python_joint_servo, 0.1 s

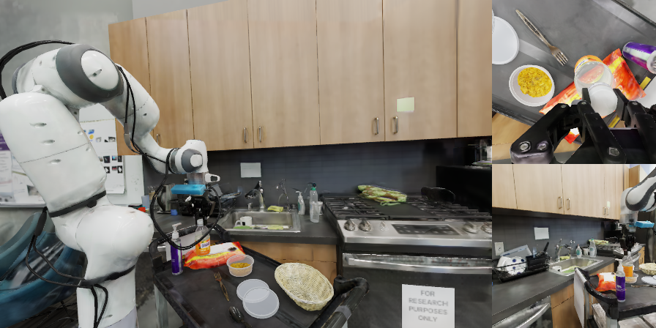R joints 10 -23 6 -151 3 131 -1, 387 113 224, 2 1 -100, -26 97 0, 35. Camera -176 -538 495, 81 58 -4, 58 -81 -5
arm.servo_j([0.181, -0.397, 0.103, -2.637, 0.052, 2.280, -0.019])
arm.gripper.move(0.035)

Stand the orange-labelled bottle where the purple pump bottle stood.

arm.servo_j([0.173, -0.228, 0.137, -2.479, 0.035, 2.270, 0.083])
arm.gripper.move(0.000)
